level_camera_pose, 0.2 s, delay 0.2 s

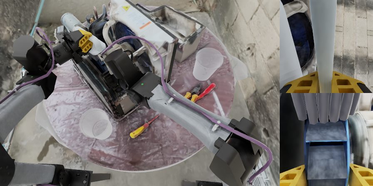R -130 522 346, -51 57 64, 78 0 62, 44. L -191 417 415, 79 -3 61, -11 -99 9, 8. Camera 736, -4 90 43, 100 5 0
R468631337449557564578500562044 L452604354579497561489401509008

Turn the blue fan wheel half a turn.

R462623344448555565578499563041 L453604353580496560489401509000
